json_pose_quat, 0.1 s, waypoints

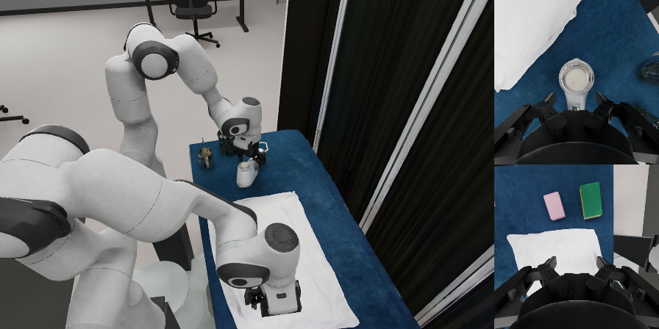R 391 -278 158, -1 -2 -100, -100 -3 1, 85. L 404 360 74, -1 -2 -100, -80 60 0, 85. Camera 291 -581 999, 8 71 -70, 99 -10 0
{"right": {"position": [0.391, -0.278, 0.158], "rotation": [0.009, 0.716, -0.698, 0.005], "gripper": 0.085}, "left": {"position": [0.404, 0.360, 0.074], "rotation": [0.007, 0.446, -0.895, 0.006], "gripper": 0.085}}

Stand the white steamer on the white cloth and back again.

{"right": {"position": [0.392, -0.278, 0.158], "rotation": [0.009, 0.712, -0.702, 0.004]}, "left": {"position": [0.403, 0.363, 0.188], "rotation": [0.000, 0.447, -0.895, 0.001]}}
